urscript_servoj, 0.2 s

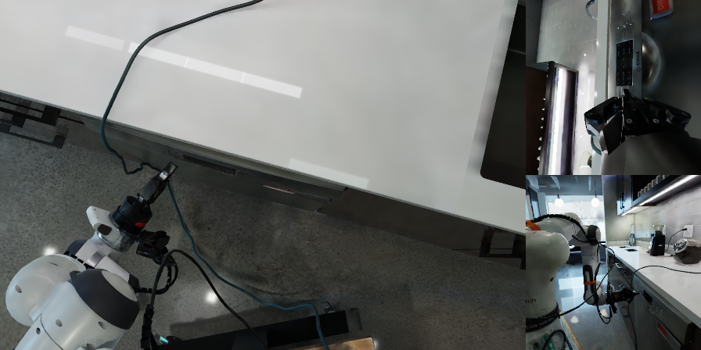R joints 40 70 -1 -101 -92 75 87, 547 85 -108, 61 -74 27, 25 -14 -96, 0. Camera 327 -85 1074, 14 -3 -99, -17 -99 0
servoj([0.6971, 1.2217, -0.0196, -1.7712, -1.6059, 1.3018, 1.5138])
rq_move(255)

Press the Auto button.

servoj([0.6855, 1.1717, -0.0146, -1.8357, -1.6032, 1.3165, 1.5468])
rq_move(254)
